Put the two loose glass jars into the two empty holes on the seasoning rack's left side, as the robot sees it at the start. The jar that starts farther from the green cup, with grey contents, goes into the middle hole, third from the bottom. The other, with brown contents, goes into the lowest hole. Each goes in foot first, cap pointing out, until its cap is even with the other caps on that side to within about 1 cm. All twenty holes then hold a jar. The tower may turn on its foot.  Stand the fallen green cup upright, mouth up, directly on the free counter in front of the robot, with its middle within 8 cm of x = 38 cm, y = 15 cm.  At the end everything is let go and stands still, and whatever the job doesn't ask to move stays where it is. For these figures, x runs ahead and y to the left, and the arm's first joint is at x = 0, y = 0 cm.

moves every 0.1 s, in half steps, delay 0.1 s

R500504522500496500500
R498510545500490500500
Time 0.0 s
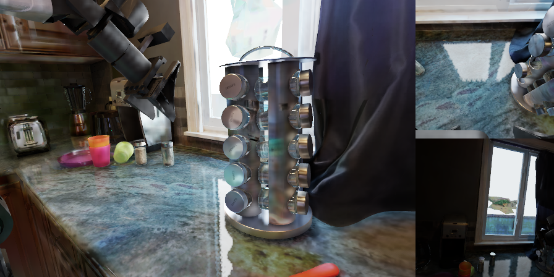C513 R474519379551569551571499430073

R495522591499480502500
R493538629497474505500
R483560658495468507500
R473568666497468505500
R457574667498468503500
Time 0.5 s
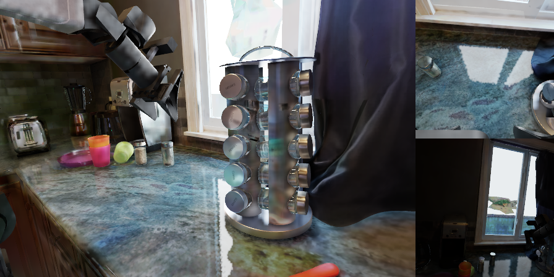C513 R471525402540571558583499444073

R448574666499468502500
R441574651501470503500
R437576636501474503500
R443570607501478503500
R448564588499482504500
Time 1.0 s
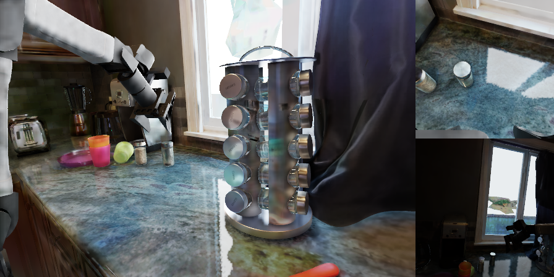C513 R460537429528572564592499462073

R464550563499488504500
R474540548498492503500
R483532527
R489528516
R493530507
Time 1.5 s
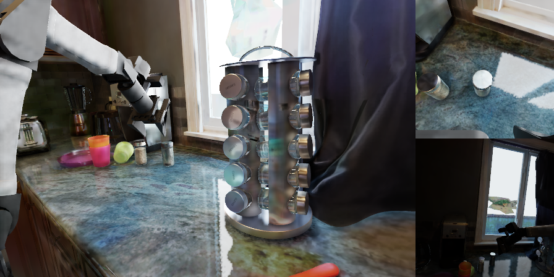C513 R454542439523571567595499468073

R494532505495500504500
R494532505495500504500
R492532504495500504500
R493530503495498504500
R493522500
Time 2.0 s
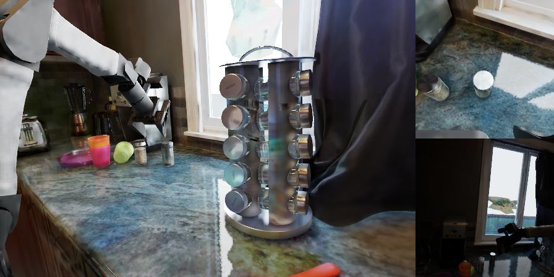C513 R454543440523571567595499468073

R496512499
R497506498
R497504498
R497504498
R498506496
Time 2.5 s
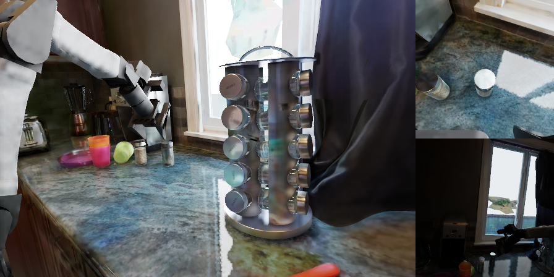C513 R454545440522572566595500469073

R498506496
R498506496
R499506494
R501506496
R501506496
R499504497
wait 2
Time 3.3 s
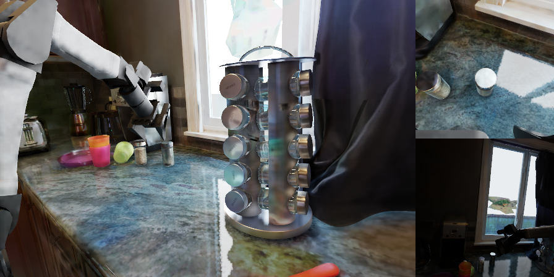C513 R453545440521572566595500469073

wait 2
R505510518
R511520537
R520532565
R526530589
R527518591507500497500
R524510585508500498500
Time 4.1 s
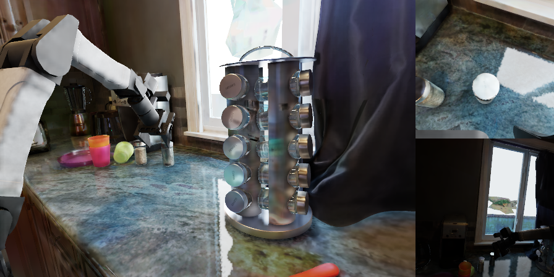C513 R456555448521575563595500469073

R520504570508500498500
R517502560507500497500
R512502545
R511502540
R506496526
